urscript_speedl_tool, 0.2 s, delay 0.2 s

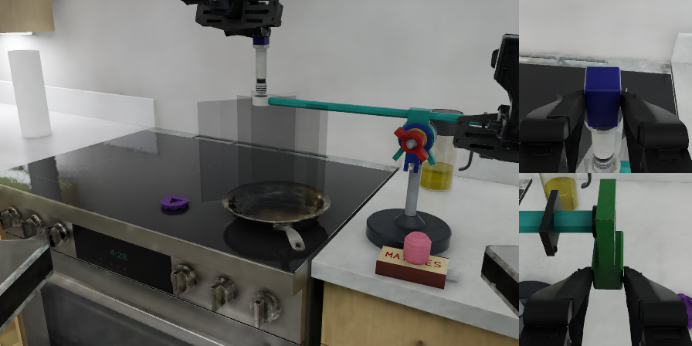R 376 197 677, 39 34 86, 91 2 -42, 22. L 1 33 875, 42 28 86, 90 0 -44, 24. Camera 397, 0 33 94, 100 0 0

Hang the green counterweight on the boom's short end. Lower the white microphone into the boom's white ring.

speedl(in_tool([0.003, -0.025, 0.004, -0.02, 0.00, 0.01]), a=5) # right
rq_move(226) # right
speedl(in_tool([0.000, 0.000, 0.000, 0.00, 0.00, 0.00]), a=5) # left
rq_move(218) # left
